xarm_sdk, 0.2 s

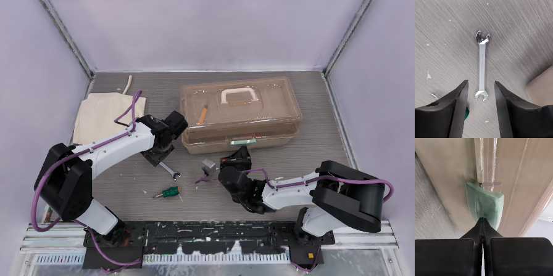R 266 -120 117, 96 7 -28, 28 1 96, 0. L 257 179 87, 32 38 -87, 77 -64 1, 40. Camera -112 -5 864, 49 1 -87, -1 -100 -1
right.set_servo_cartesian([265.8, -119.6, 117.4, 106.3, -0.4, 94.0])
right.set_gripper_position(0)
left.set_servo_cartesian([257.1, 178.7, 86.9, 179.6, -29.8, 50.3])
left.set_gripper_position(380)

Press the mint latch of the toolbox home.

right.set_servo_cartesian([279.9, -112.9, 123.2, 107.2, 0.2, 96.3])
left.set_gripper_position(375)
